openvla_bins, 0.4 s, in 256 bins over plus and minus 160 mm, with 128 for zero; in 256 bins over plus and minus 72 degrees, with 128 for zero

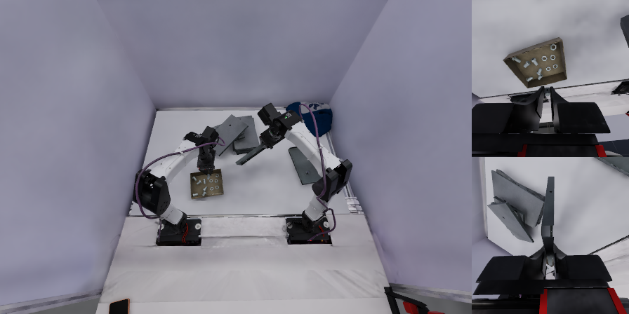R 134 -62 887, 4 12 99, 57 81 -12, 13. L -130 73 921, 8 40 91, 99 5 -10, 15. Camera 969, 0 -50 -87

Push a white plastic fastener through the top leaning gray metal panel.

128 128 129 128 128 128 0 155 97 118 135 127 113 0
